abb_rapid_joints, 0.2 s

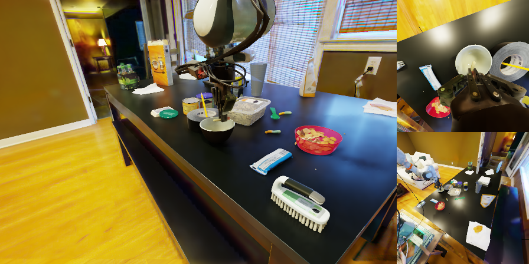R joints 38 33 -26 -121 23 150 107, 565 105 88, 1 -2 -100, 94 -35 2, 11. Camera 154 506 322, 73 -53 -44, -61 -79 -6
MoveAbsJ [37.6,33.1,-25.6,-120.8,22.9,150.0,106.8], vmax, fine, tool0;
g_MoveTo 11.0;

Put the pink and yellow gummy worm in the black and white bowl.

MoveAbsJ [35.1,38.1,-22.4,-116.7,26.4,150.6,106.2], vmax, fine, tool0;
g_MoveTo 0.0;
